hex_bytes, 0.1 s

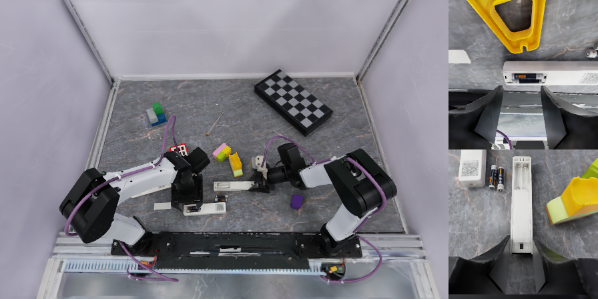R 71 929 372, -90 44 -1, -1 0 100, 29. L -143 908 287, 1 100 0, 100 -1 6, 53. Camera 953, -2 87 49, 100 3 0

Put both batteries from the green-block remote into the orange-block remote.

800800800800800800CA18028047FB800800800617
